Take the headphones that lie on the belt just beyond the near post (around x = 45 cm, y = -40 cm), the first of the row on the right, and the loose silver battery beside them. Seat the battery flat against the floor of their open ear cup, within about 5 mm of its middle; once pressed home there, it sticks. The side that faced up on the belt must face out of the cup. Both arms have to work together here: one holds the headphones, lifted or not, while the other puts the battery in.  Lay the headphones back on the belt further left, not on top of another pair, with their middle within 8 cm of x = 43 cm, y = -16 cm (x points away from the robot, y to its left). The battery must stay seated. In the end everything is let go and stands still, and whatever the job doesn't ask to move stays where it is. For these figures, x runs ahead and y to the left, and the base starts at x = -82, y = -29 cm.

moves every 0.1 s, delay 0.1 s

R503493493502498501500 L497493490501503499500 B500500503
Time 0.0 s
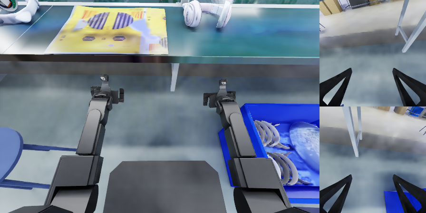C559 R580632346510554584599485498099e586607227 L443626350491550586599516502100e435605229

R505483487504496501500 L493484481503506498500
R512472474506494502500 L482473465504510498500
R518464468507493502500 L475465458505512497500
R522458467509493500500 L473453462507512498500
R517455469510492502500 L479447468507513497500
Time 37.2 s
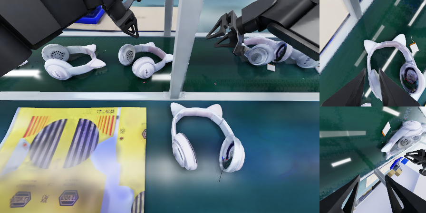C559 R552572369437571531423438485060e622532287 L475573381539589523556497417032e416524305

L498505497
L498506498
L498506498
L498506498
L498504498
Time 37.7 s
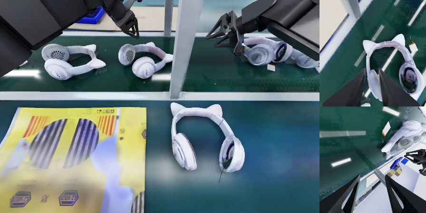C559 R552572369437571531423438485060e622532287 L476574381539589523556497417032e416524305

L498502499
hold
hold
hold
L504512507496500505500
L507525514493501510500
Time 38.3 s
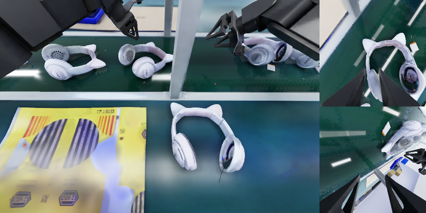C559 R552572369437571531423438485060e622532287 L475575380538590521556496417032e417524305

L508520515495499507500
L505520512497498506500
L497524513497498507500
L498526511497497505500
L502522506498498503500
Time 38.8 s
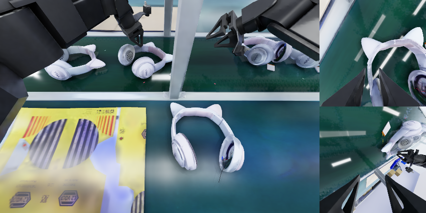C559 R552572369437571531423438485060e622532287 L478586386528595514555496417032e431525311

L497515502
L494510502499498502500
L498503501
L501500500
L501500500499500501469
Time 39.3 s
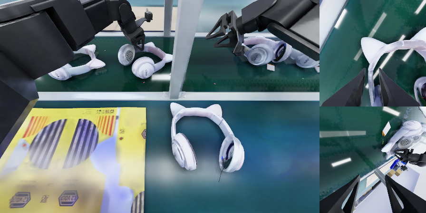C559 R552572369437571531423438485060e622532287 L478591386526596513556496417032e436527312

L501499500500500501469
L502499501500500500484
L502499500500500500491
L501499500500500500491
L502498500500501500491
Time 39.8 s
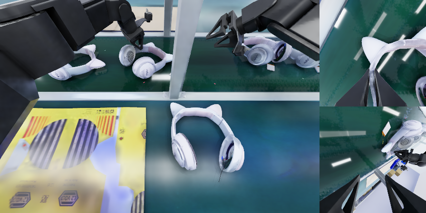C559 R552572369437571531423438485060e622532287 L478592386526596513556496417011e435527312

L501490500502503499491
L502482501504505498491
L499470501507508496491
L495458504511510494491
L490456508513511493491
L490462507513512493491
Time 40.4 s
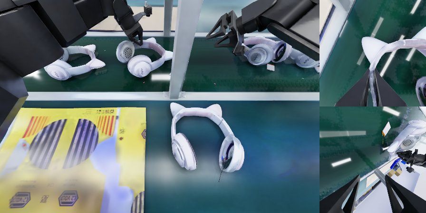C559 R552572369437571531423438485060e622532287 L478582386535592519542503409011e430524311

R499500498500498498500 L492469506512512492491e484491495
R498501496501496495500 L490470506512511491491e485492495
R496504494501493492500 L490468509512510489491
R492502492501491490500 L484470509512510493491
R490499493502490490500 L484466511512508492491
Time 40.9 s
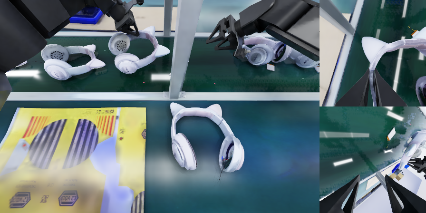C559 R553576367442576528419445482060e622531288 L477574387551582525520517404011e425519309

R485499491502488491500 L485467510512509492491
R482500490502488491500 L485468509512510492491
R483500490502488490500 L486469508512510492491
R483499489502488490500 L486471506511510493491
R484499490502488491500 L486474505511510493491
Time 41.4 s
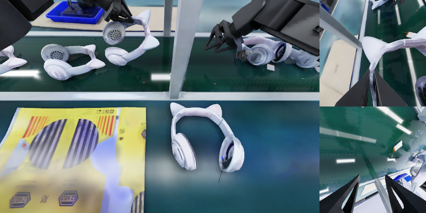C559 R552579364455587521413463466060e619527291 L473561390571565526501536407011e424511308

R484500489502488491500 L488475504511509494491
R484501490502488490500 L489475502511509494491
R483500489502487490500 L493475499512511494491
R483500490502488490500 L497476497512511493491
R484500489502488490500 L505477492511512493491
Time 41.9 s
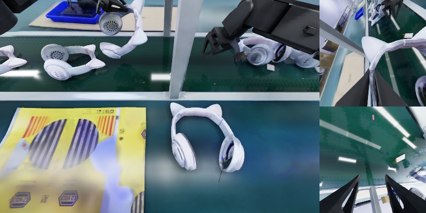C559 R550582361468593517414479453060e616524294 L470552390583551524491553416011e423507308

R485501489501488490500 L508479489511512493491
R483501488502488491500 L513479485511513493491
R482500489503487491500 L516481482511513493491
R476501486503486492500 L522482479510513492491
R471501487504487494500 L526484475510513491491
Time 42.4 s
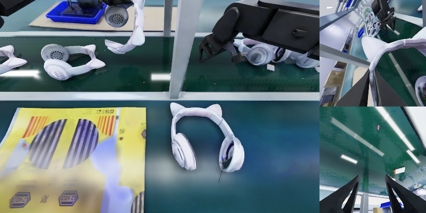C559 R547585357482597515421495439060e612522297 L477544385592537513482570431011e418507306

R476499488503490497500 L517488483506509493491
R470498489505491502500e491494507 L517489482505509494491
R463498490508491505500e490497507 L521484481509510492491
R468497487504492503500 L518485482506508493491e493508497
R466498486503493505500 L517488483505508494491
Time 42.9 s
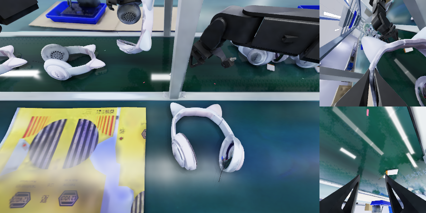C559 R537586354481596522429502430060e608521300 L487540376597525501479581445011e415510304

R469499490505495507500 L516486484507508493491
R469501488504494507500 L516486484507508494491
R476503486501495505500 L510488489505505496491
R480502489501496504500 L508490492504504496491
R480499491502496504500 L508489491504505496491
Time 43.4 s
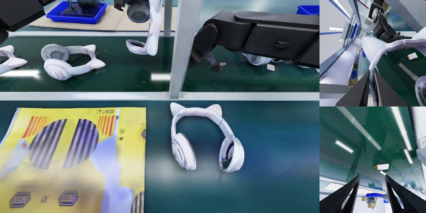C559 R527586352472592528432502427060e606524301 L495537370598518492480587455011e415513304

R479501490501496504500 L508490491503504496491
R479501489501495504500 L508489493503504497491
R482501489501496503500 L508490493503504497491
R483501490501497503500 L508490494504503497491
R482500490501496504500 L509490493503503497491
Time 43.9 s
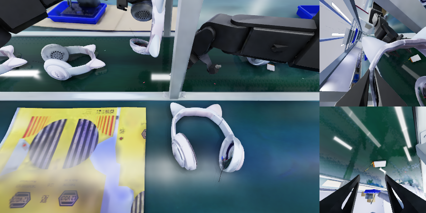C559 R523586352468590531433502426060e606525302 L497536367598515488481589459011e415514305

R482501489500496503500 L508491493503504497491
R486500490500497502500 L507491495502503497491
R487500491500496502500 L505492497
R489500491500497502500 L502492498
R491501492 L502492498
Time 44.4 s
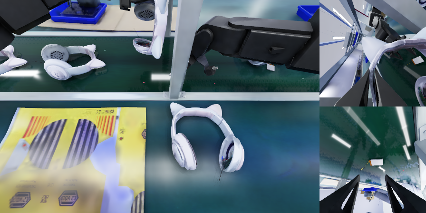C559 R520586351465588532434501425060e605526302 L499536366598514485481590462011e415515305

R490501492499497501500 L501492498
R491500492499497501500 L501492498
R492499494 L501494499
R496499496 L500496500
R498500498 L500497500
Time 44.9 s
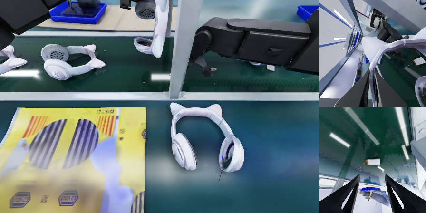C559 R518586350464588531435500424060e604527302 L500534365598513484482591462011e415515305

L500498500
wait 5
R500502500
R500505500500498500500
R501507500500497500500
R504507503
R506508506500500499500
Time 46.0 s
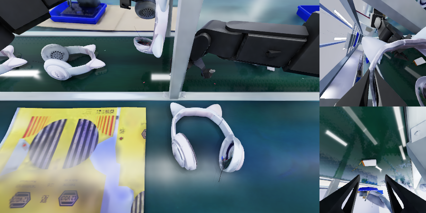C559 R516587348461587529439499420060e604528302 L500534365598513484482591463011e415515305

R507510506500499498500
R507510507500500498500
R506510506500499499500
R506510505500498499500
R507510506
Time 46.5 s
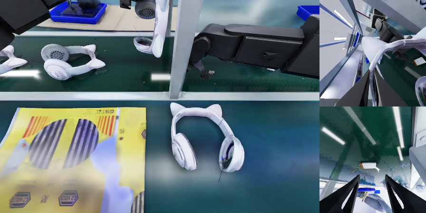C559 R516590348459587526444498417060e604529302 L500534365598513484482591463011e415515305

R507511506500501498500
R506511506500500498500
R506510505
R506510506501501498500
R506511505
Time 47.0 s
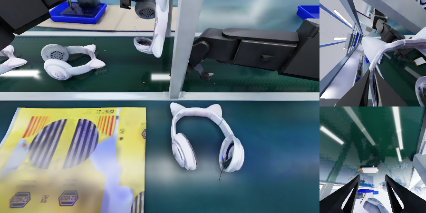C559 R516593348459587526446499416060e603530302 L500534365598513484482591463011e415515305

R506511504
R506511504
R506510505
R505510505
R506510505
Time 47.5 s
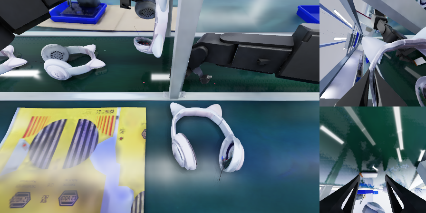C559 R516596348459587526446499416060e603531302 L500534365598513484482591463011e415515305

R506510505
R506512504
R500500500500500500500
R500500500
hold
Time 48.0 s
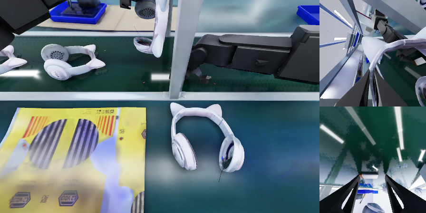C559 R516597348458587527446500416060e603532302 L500534365598513484482591463011e415515305

hold
R501501501500500500465
R502501502500501499465
R503501501500501499480
R502500501500500500486
R501500500500500500486
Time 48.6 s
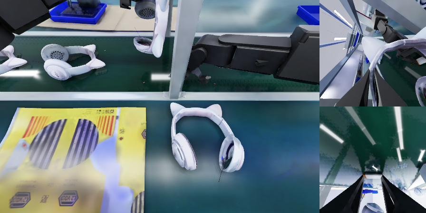C559 R516597348458587526447500415041e603532303 L500534365598513484482591463011e415515305

R502501501500500499486
R502494501
R502486501
R503473502498502503490
R504461503496503506490
R502457515495504511490
R501460525494507514490
R504470533492511513490
